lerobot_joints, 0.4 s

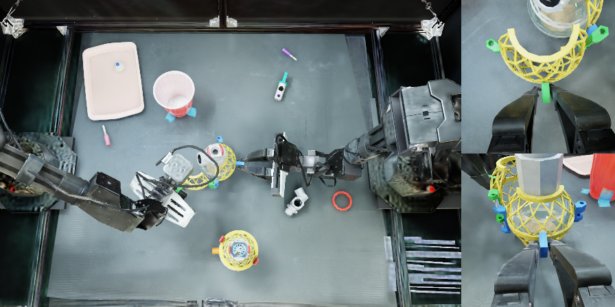R joints 1 22 60 8 -68 -2, 15 -49 47, 9 96 -25, 100 -10 0, 8. L joints -24 9 29 39 52 -103, -53 100 61, 40 -29 -87, -58 -81 0, 7. Camera -207 -15 934, 27 -1 -96, 0 -100 1
{"right_j1.pos": 0.6, "right_j2.pos": 21.8, "right_j3.pos": 59.9, "right_j4.pos": 7.7, "right_j5.pos": -68.2, "right_j6.pos": -1.8, "right_grip.pos": 13, "left_j1.pos": -24.0, "left_j2.pos": 8.9, "left_j3.pos": 29.5, "left_j4.pos": 38.8, "left_j5.pos": 51.8, "left_j6.pos": -103.1, "left_grip.pos": 12}

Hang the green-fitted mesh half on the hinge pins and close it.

{"right_j1.pos": 0.6, "right_j2.pos": 21.8, "right_j3.pos": 59.9, "right_j4.pos": 7.7, "right_j5.pos": -68.2, "right_j6.pos": -1.8, "right_grip.pos": 0, "left_j1.pos": -23.7, "left_j2.pos": 9.4, "left_j3.pos": 30.0, "left_j4.pos": 39.4, "left_j5.pos": 50.7, "left_j6.pos": -103.7, "left_grip.pos": 0}
